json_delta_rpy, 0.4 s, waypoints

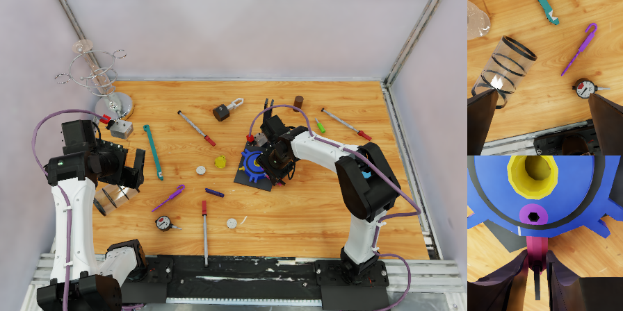R 289 -104 29, 11 23 -97, 71 -70 -8, 19. L 218 325 205, 55 -15 -82, -26 -97 1, 93. Camera -163 7 962, 50 3 -86, 2 -100 -2

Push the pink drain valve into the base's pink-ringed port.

{"right": {"position": {"x": -0.8, "y": 0.0, "z": 0.0}, "grip": 0.34}, "left": {"position": {"x": -0.1, "y": 0.1, "z": -0.2}, "rotation": {"roll": 0.1, "pitch": 0.1, "yaw": 0.1}}}
